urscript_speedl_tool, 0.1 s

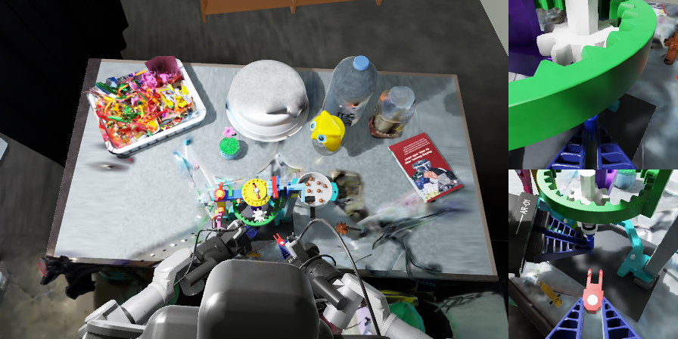R 111 1191 278, -52 56 65, 77 -2 63, 18. L 36 1247 356, 75 30 59, 62 1 -78, 12. Camera 1326, 2 91 40, 100 -2 0

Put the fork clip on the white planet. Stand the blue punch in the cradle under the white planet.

speedl(in_tool([0.000, 0.000, 0.000, 0.00, 0.00, 0.00]), a=5) # right
rq_move(248) # right
speedl(in_tool([0.022, 0.004, -0.004, 0.00, 0.00, 0.00]), a=5) # left
rq_move(255) # left
